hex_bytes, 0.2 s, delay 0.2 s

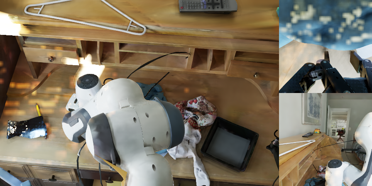R -165 1334 703, -1 100 0, 44 1 -90, 39. Camera 1352, 0 83 56, 100 0 0

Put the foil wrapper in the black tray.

6B674773C81879D88A000
